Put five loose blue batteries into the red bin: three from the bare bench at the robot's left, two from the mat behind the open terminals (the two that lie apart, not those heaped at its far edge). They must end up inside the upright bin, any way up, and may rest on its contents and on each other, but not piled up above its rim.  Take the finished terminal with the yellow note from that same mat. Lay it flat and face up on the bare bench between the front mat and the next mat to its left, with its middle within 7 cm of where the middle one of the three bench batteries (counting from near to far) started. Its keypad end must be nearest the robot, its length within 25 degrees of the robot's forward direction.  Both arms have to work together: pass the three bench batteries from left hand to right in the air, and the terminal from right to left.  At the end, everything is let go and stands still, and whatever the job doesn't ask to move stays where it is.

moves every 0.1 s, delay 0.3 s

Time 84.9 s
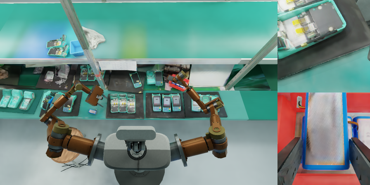C562 R590813442528582550588499452035e633778355 L422814385559578480465502406076e330773335

L460510482e486496469
L476506488499499499500e492498482
L491502495e497499492
hold
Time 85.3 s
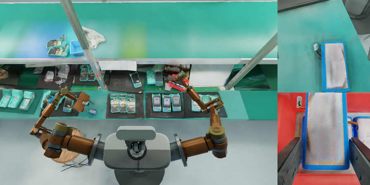C562 R590813442528582550588499452035e633778355 L394822377563575479469500405076e319774314

hold
hold
hold
R500503500 L499505501500499500479
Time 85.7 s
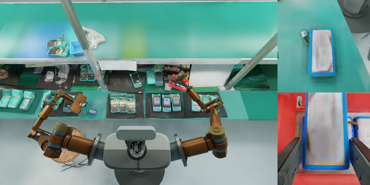C562 R590813442528582550588499452035e633778355 L390823375564574479470500405076e318773310

R500506499 L499510502500498500479
R500506499 L499509502500498500493
R500506500 L499508501
R500506500 L500509501
R500505500 L500508501
